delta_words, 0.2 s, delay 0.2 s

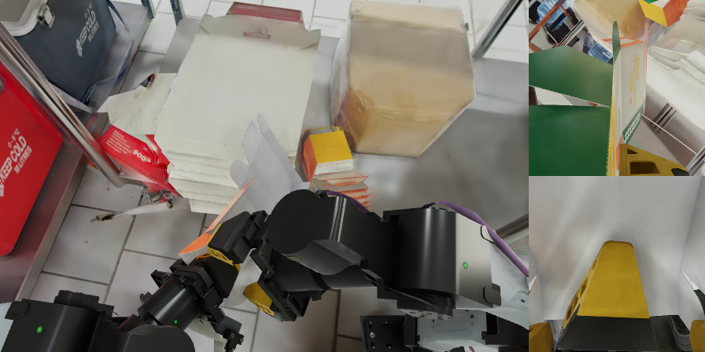R -38 472 95, -75 66 7, 53 66 -53, 70. L -52 504 124, 58 35 74, -70 68 22, 2. Camera 875, 0 90 43, 100 0 0

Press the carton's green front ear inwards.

R left 1 up 2 away 1 tipaway 0 open 1 L right 0 close 2
